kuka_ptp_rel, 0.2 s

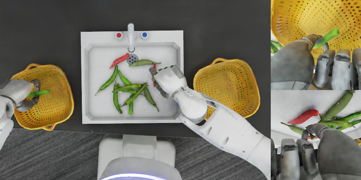R joints 69 -40 -19 89 -99 -10 -17, 468 -67 55, 13 26 -96, -95 -23 -19, 2, tips -41 -89 189, -40 -97 188, -24 -75 101, -4 -76 95, 16 -83 86. L joints 61 -81 6 101 -98 27 -9, 403 367 83, -15 -2 -99, 98 14 -15, 9, tips -40 84 194, -40 100 193, -21 73 101, -1 75 98, 17 80 87. Camera 435 -1 856, -2 1 -100, 1 -100 -1

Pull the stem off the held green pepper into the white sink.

R: PTP_REL {A1 1.42, A2 0.02, A3 -0.13, A4 1.59, A5 -9.92, A6 10.68, A7 -6.51}
R: GRIP(1.1)
